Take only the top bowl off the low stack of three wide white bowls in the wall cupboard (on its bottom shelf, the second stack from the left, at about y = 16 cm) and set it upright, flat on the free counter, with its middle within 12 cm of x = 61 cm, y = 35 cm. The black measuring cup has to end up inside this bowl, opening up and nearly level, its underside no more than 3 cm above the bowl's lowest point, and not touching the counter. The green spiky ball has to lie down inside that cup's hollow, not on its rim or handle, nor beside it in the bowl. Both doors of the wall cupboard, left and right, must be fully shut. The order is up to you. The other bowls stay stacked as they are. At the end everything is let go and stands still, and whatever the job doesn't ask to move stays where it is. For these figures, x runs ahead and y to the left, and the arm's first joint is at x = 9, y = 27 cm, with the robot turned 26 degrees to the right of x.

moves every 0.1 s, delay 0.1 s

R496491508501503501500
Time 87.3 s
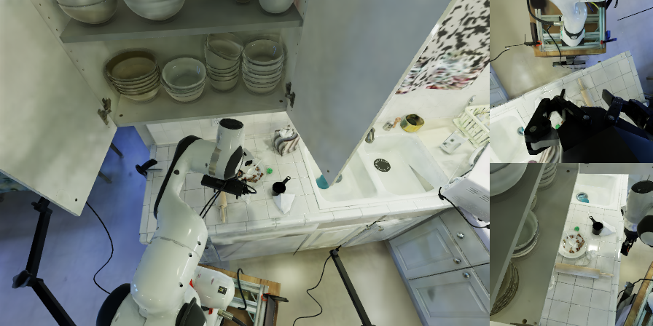C556 R482706350490598483404495529083e454641249

R491483515503506501500
R483468528505511502490
R478460535506514503490
R476455539507515504486
R478457538506515503494
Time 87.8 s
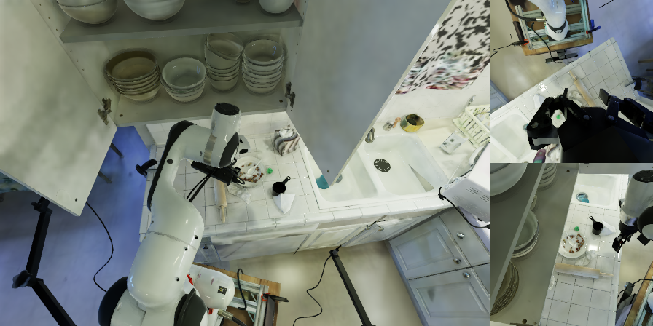C556 R475692363485599494411489545072e454640253

R478458537506515503489
R477457538506515503494
R478456538507515504489
R478457539507515503494
R478457538507515503489
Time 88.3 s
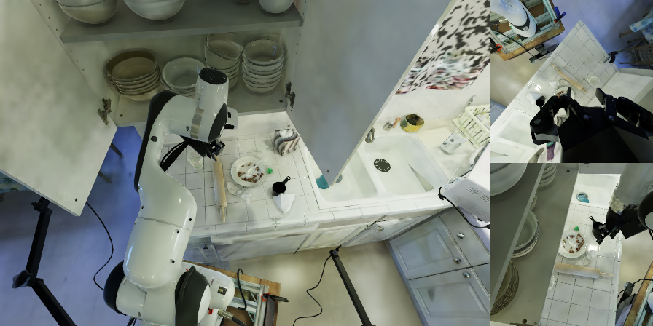C556 R463669383480597512428477566057e455638263

R478457539507515503493
R478457539507515503489
R478457539506515503494
R480462540506515503490
R484467540506514503494
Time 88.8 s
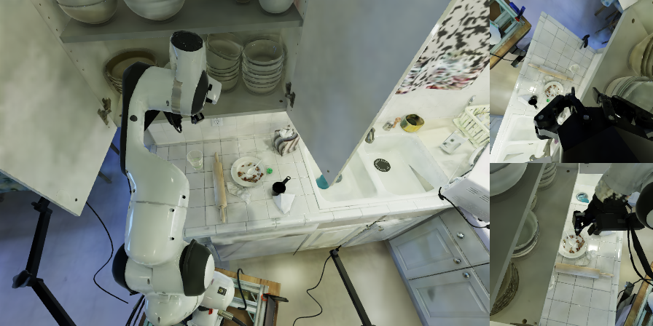C556 R451647403481593531451464579041e456637276

R487477541506512502491
R488483542505512502500
R491493544505511502494
R494500544505509501500
R497503536503508501500
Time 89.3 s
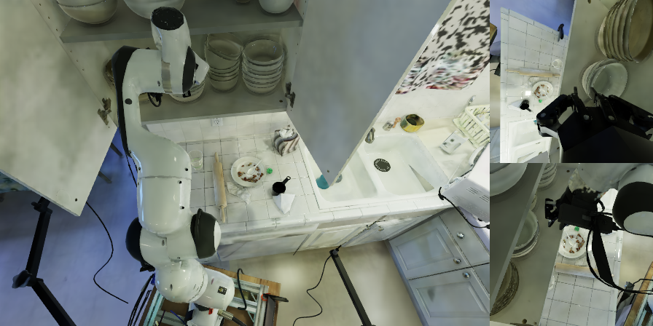C556 R445638426485589544471453584030e458639292

R497502528502506501500
R499499513502503500500
R500499503
R499499498
hold
